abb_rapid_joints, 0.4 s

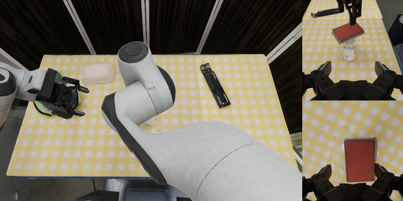R joints 20 4 12 -124 -3 128 136, 469 35 232, 2 -2 -100, -54 84 -2, 85. L joints 15 -8 6 -137 -43 106 84, 436 251 276, 3 -71 -70, -100 -4 0, 85. Camera 224 -20 867, 37 4 -93, 7 -100 -1
T_ROB_R: MoveAbsJ [20.1,3.9,11.5,-123.5,-2.6,128.1,135.9], vmax, fine, tool0;
T_ROB_R: g_MoveTo 84.9;
T_ROB_L: MoveAbsJ [15.5,-8.4,5.5,-136.7,-43.3,105.6,84.0], vmax, fine, tool0;
T_ROB_L: g_MoveTo 84.6;

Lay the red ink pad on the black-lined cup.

T_ROB_R: MoveAbsJ [15.7,-11.6,6.0,-135.2,1.5,123.5,122.8], vmax, fine, tool0;
T_ROB_R: g_MoveTo 85.0;
T_ROB_L: MoveAbsJ [15.5,-8.4,5.5,-136.8,-43.3,105.6,84.0], vmax, fine, tool0;
